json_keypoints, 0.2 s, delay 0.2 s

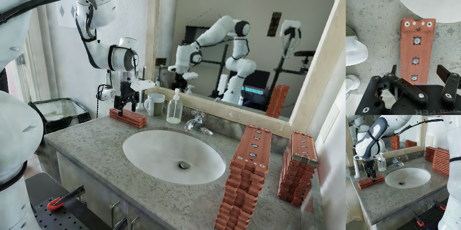R 565 222 41, -1 0 -100, -100 -4 1, 88. Camera -44 -374 401, 81 45 -38, 52 -85 11
{"arm": {"points": [566.7, 221.5, 160.7, 618.9, 224.0, 40.0, 511.4, 219.8, 41.4]}}

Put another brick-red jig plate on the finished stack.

{"arm": {"points": [566.7, 222.4, 161.3, 620.3, 223.7, 41.2, 512.7, 220.3, 41.4]}}
